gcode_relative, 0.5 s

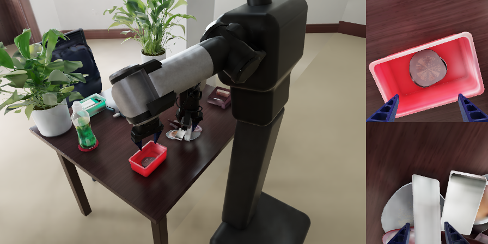R 242 42 32, 0 -1 -100, 91 42 0, 38. L 267 292 111, 17 -5 -98, -26 -96 0, 66. Camera -315 841 843, 47 -63 -62, -81 -59 0

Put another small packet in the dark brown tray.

T1 G91 G1 X0.4 Y0.4 Z-4.5 A0.0 B0.0 C0.0 S38.1
T2 G91 G1 X0.0 Y0.0 Z0.0 A0.0 B0.0 C0.0 S66.2
